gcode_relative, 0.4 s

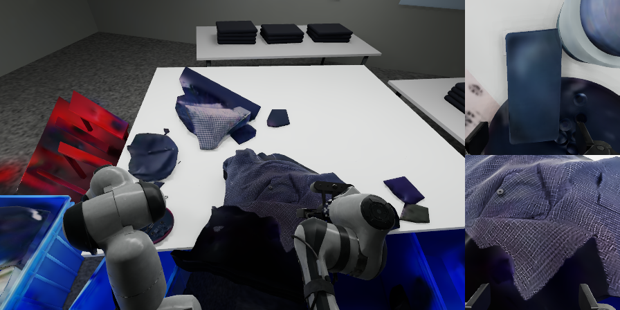R 348 -261 395, 46 3 -89, 1 -100 -3, 89. L 443 558 67, -2 1 -100, 79 -61 -2, 89. Camera -61 8 1096, 69 5 -72, 9 -100 2

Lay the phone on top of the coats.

T2 G91 G1 X-0.7 Y-0.2 Z-14.7 A0.0 B0.0 C0.0 S89.6
